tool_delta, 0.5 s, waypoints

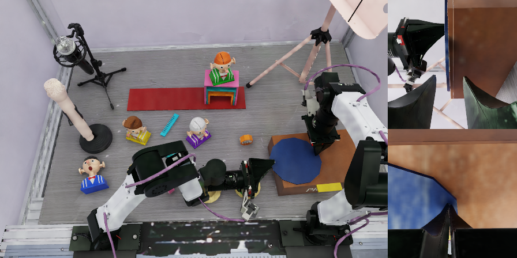R 336 857 398, 3 100 2, 99 -3 10, 0. L 195 872 355, 100 1 7, -1 100 1, 32. Camera 957, -3 87 49, 100 4 0

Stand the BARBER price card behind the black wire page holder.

R500500500500500500500 L496497508501498501501
